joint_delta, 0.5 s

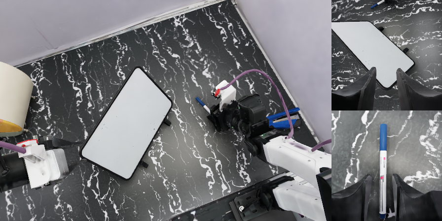R joints 1 78 17 23 -16 -10, 310 -264 24, 77 27 -58, 33 -94 0, 33. L joints -14 82 95 -75 57 73, 252 119 313, 6 -88 -48, -97 6 -23, 30. Camera 107 -20 797, 33 -11 -94, -35 -94 -1

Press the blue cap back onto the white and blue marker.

R496375575309505505511 L500500500500500500501
